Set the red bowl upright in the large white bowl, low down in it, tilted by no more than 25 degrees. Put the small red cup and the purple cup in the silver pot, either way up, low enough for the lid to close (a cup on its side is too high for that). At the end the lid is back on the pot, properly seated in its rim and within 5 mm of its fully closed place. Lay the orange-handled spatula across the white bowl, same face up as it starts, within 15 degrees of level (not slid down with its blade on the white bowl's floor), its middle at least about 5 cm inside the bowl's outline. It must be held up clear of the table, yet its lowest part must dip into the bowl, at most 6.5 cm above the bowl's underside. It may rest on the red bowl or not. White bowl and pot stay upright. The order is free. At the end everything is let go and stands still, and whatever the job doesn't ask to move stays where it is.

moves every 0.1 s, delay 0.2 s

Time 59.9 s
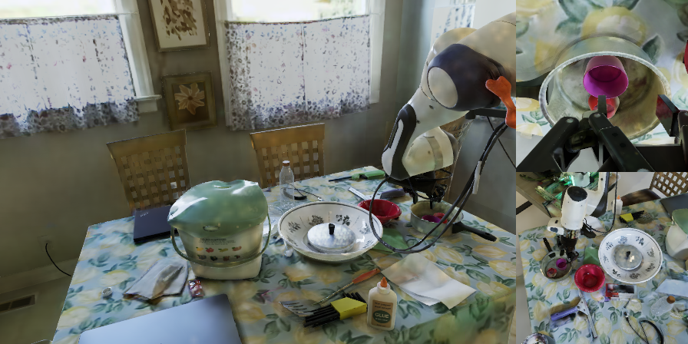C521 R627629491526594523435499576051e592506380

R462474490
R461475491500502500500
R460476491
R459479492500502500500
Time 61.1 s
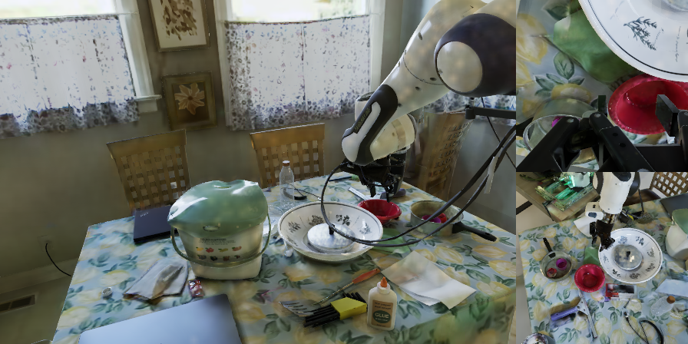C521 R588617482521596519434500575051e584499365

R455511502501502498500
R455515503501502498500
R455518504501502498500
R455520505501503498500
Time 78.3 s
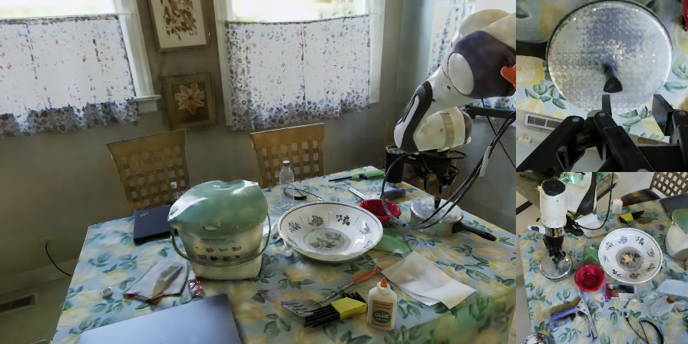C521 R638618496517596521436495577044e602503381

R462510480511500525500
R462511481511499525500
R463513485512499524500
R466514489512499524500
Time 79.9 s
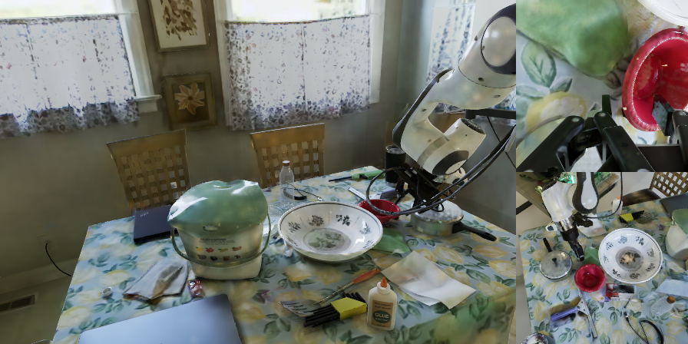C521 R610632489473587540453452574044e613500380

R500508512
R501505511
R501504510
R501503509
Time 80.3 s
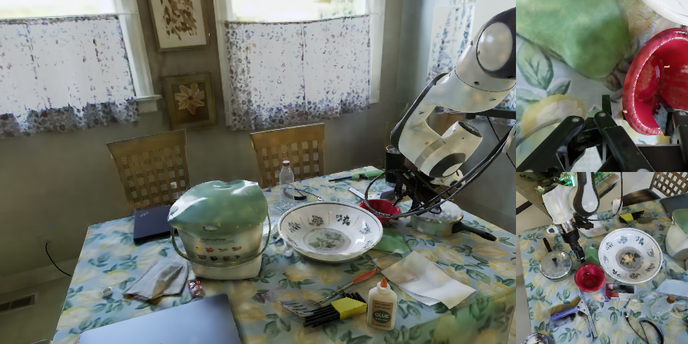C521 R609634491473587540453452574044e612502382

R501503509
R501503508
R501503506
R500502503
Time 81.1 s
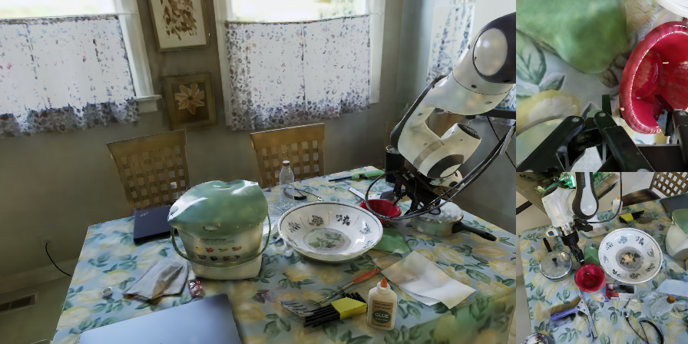C521 R610635493473587541452451572044e612504384

R500498498
R500499498
R500499498
R500499498
R500499498
R500499498
R500499498
R500499498
R500499498
R500499498
R499499498
R499499498
R499499498
R497507503
R495513508
R495516510
R495521512
R495523514
R496523516
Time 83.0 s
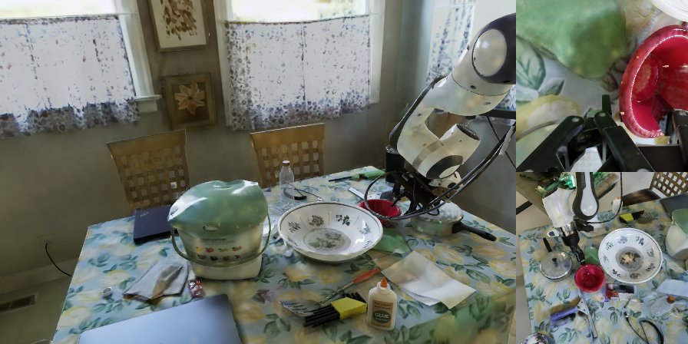C521 R609636493472587541452451573044e612504385

R497521516
R499517515
R500516515
R500515514
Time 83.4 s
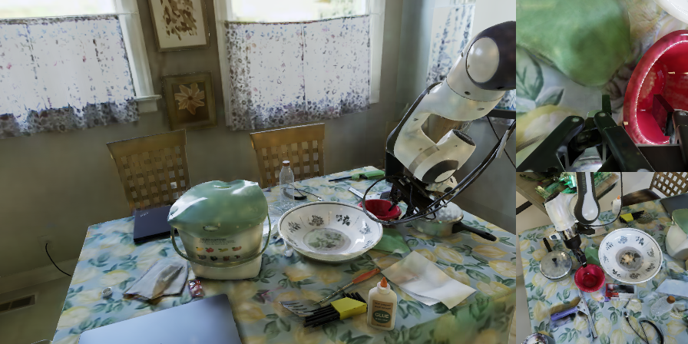C521 R607640494471587540452451573044e612507387

R501513511
R501511508
R502510507
R502508508
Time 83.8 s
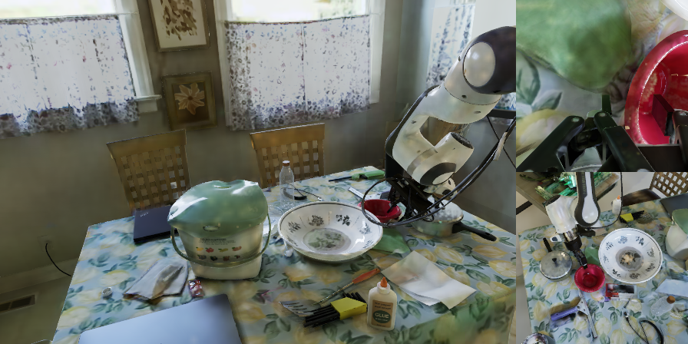C521 R606642495470587540452451573044e612508389

R503508508
R503508508
R503508508502501498460
R503508508502501498460
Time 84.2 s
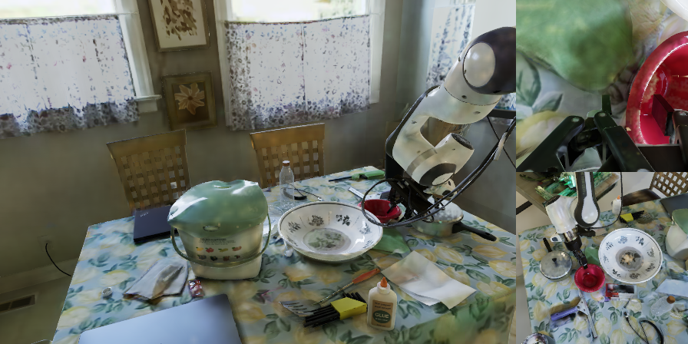C521 R606643495470587540452450573044e612509389

R502507507501501499460
R502506506501500499469
R501503505500500499479
R501502502500500500486
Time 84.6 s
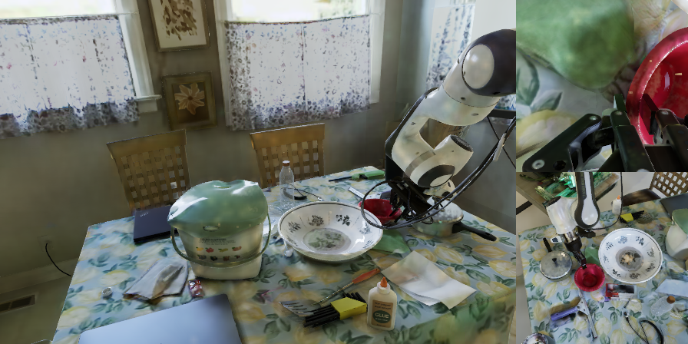C521 R607644496471587541452450572018e612510390

R501504499500500500487
R501504498499500500487
R501504498
R501504498
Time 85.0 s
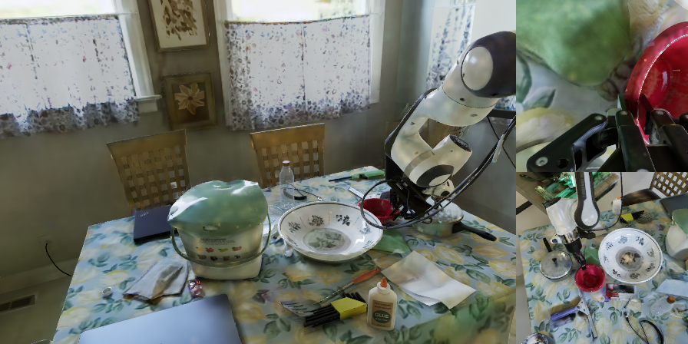C521 R607644497471586542452449572013e612510390

R501504498
R501504498
R501504498
R501504498
R501504498
R501504498
R501504498
R501504498
R501504497
R501504497
R503492498
R505480499
R506459498
R504439497
R489427490499494501490
R475424479499488502490
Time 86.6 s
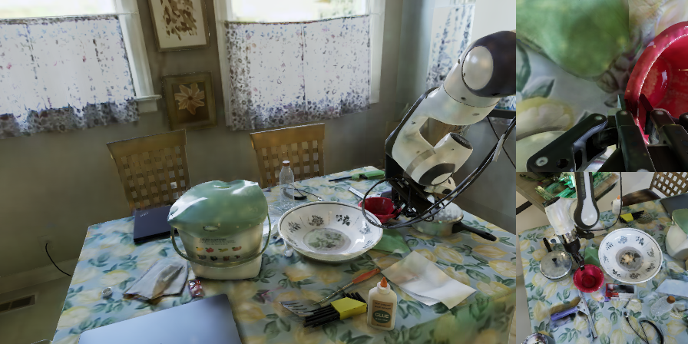C521 R609641499473587542451450572013e612509389

R465435468497483502490
R461448461496481502490
R460461458496480502490
R461469457496480501490
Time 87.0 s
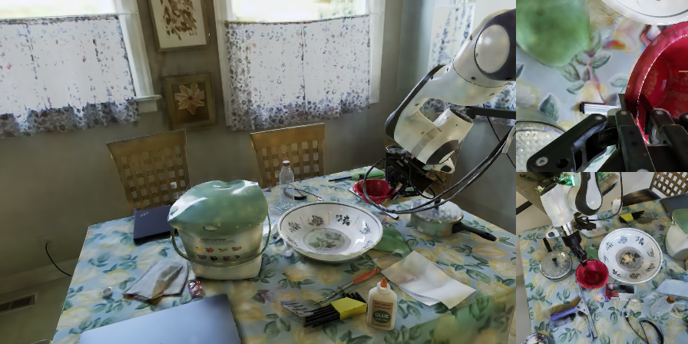C521 R603623500468586541443448564013e612501382

R460475457497479501490
R459479458497478500490
R457484458497478500490
R457488459498478500490
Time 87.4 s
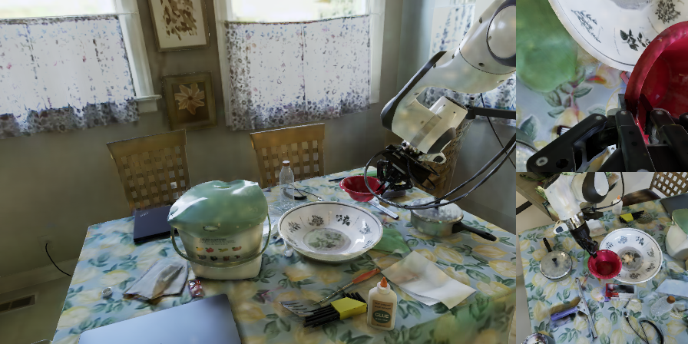C521 R591616494460586533433448553013e611497376

R458495459498478500490
R459500460498477500490
R462507461498477500490
R465512464498477499490
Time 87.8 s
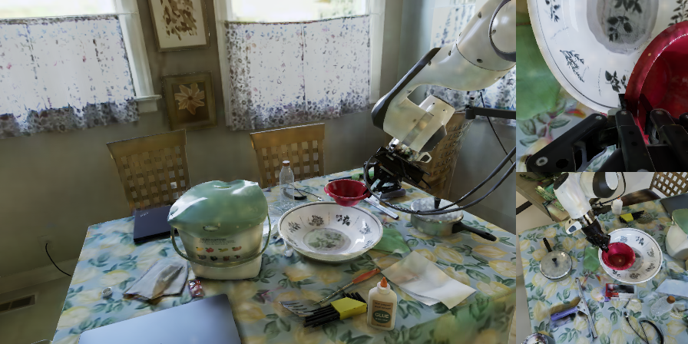C521 R578615487454586524423448538013e610495374

R470522470498481499490
R473530476498485499490
R481536482498490499490
R487535488498494499490
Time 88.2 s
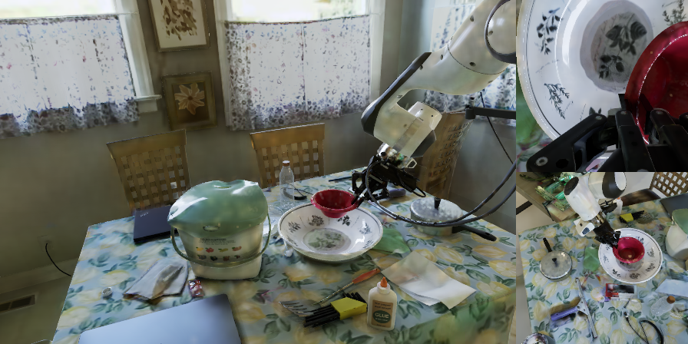C521 R566620479450585514417448522013e608497375

R492528494
R495522498
R496516500
R497512500
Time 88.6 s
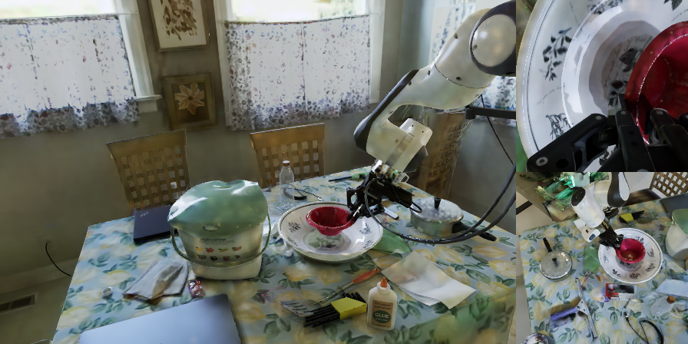C521 R563632475450586509415450517013e606501380

R498509500
R498506500
R498504500
R499502498
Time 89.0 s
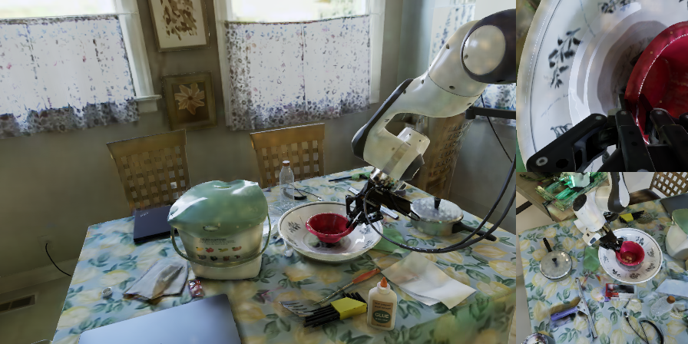C521 R562638475451587509415450517013e605504383

R500502497
R500502496
R500500496
R500498496
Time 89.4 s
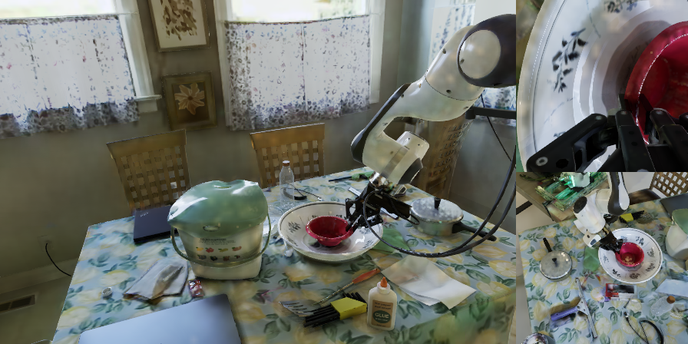C521 R562640475451587509415450517013e605505384

R500496497
R500496497
R500496496
R500496496
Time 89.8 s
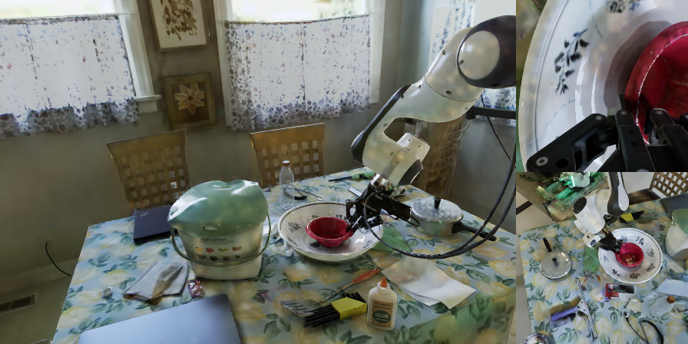C521 R562641475450586509415449517013e605505385

R500496496
R500496496
R500496496
R500496496
R500496497
R501496497
R501496497
R501497497
R500498498
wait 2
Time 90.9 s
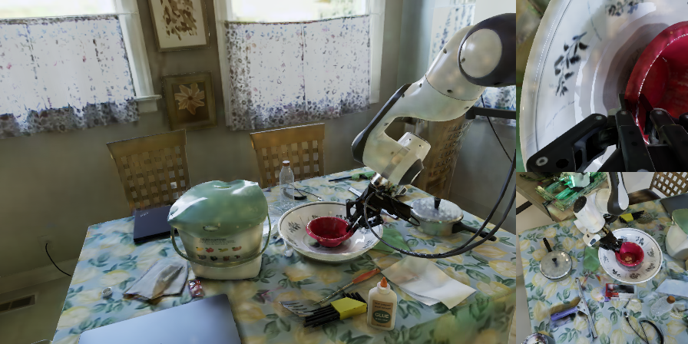C521 R562640475450586509415449517013e605505384

hold
hold
R500501501500500501521
R500501501500500501521
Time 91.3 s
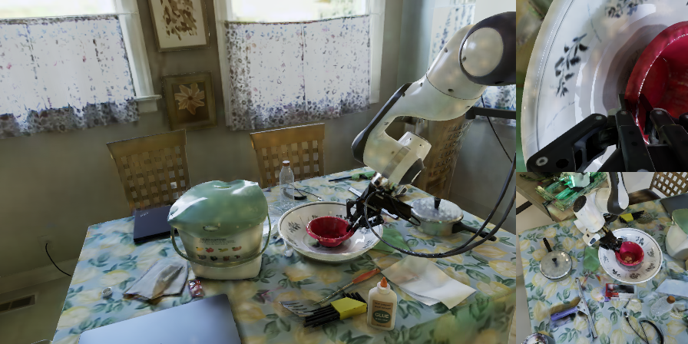C521 R562640474450586509415449517013e605504384

R500501501500500500521
R500501500500500500511
hold
hold
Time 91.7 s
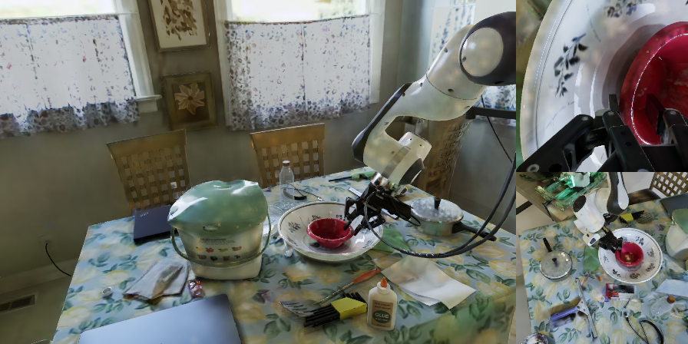C521 R562640474450586509416449517033e605504384

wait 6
R506489499
R511478496
R511464487500504497491
R509453477500508494491
R501451465500514489494
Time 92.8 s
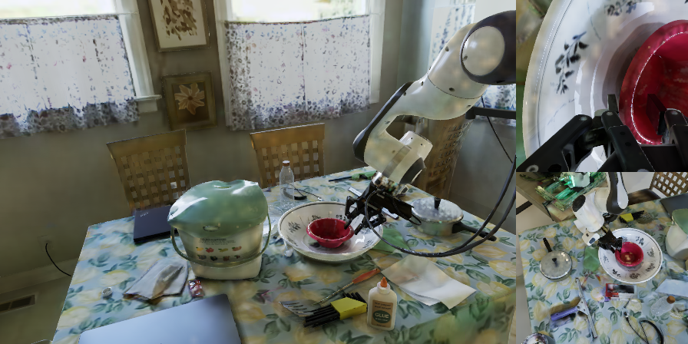C521 R563638475450586510416449517033e605503382

R494453457500519486500
R488458452501521484500
R486462451501521484500
R488468453502521485500
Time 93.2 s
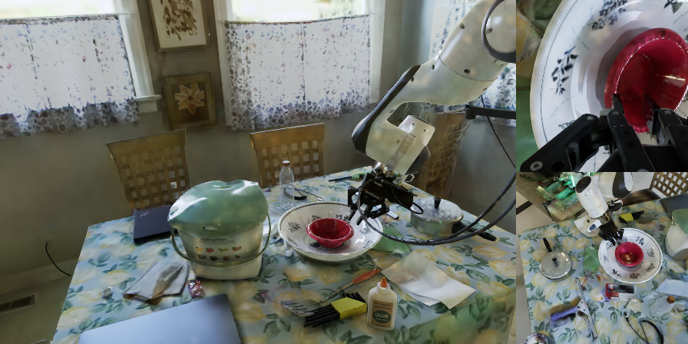C521 R563627468459590516415456528025e605495371

R494477466502516490500
R496481470502515492500
R500486479502512494500
R498490478502513493500
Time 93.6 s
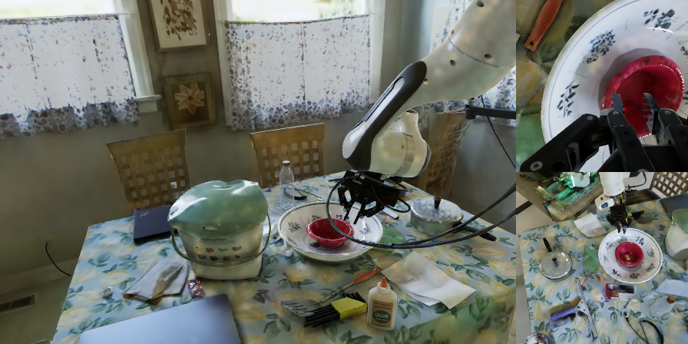C521 R558619456476594522415468542025e604488357

R496492481502511495500
R491493476502513494500
R492494481502511495500
R490499475503514493500
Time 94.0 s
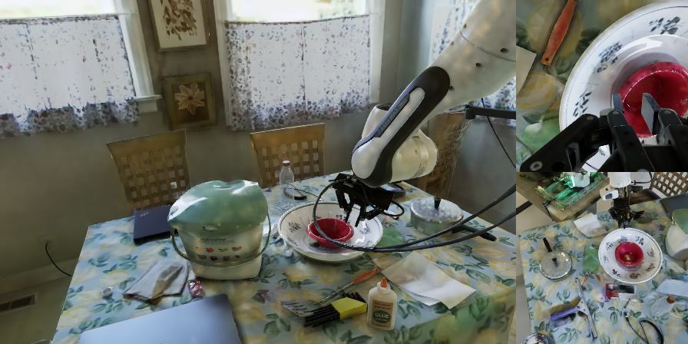C521 R557618450485596525417474550025e605486352

R489504470502516491500
R488512466502519489500
R486517465503521488500
R487521469503521487500
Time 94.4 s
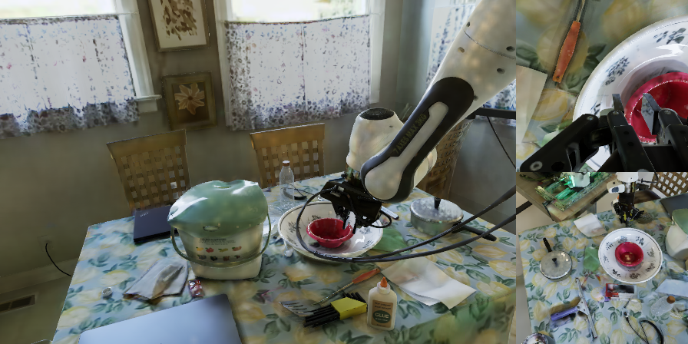C521 R553619442496596527422480560025e605485350

R488525474504521486500
R487528479504521486500
R486529484505520486500
R487522493505515489500
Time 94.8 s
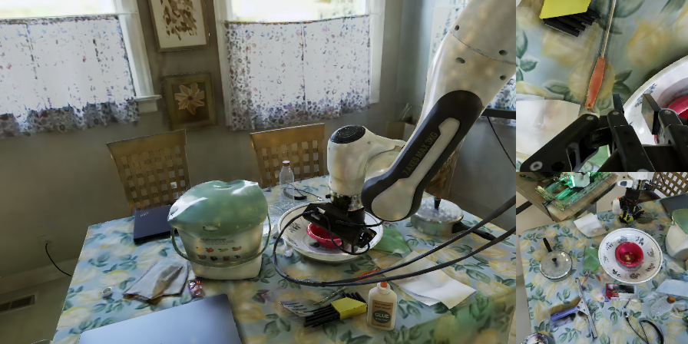C521 R550626429513596526433489574025e600486349

R488521498505512490500
R491518502505511491500
R493517503505510492500
R492515502505509493500
